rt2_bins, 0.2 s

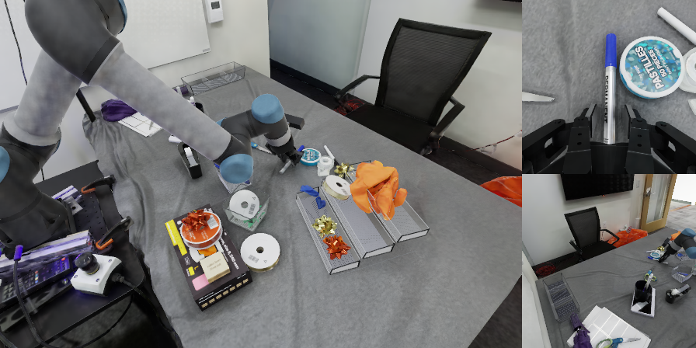R 731 -178 24, 39 15 -91, 37 -93 0, 32. Camera 270 -725 624, 39 62 -68, 82 -58 -6

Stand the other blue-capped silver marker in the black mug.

0 129 128 128 128 128 128 254
